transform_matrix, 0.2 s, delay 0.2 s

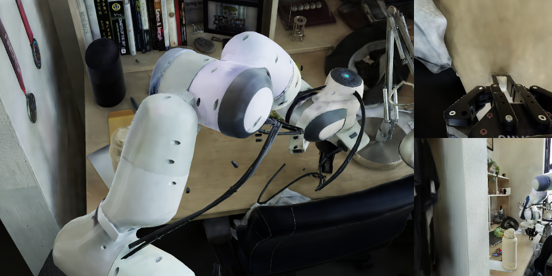R 557 -297 19, -1 0 -100, 99 12 -1, 20. Camera -338 -253 1175, 61 19 -77, 28 -96 -1
matrix: -0.123 0.992 -0.013 0.557 0.992 0.123 -0.001 -0.297 0.001 -0.013 -1.000 0.019; gripper: 0.020

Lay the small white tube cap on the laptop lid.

matrix: -0.129 0.992 -0.007 0.559 0.992 0.129 0.001 -0.298 0.002 -0.006 -1.000 0.015; gripper: 0.000
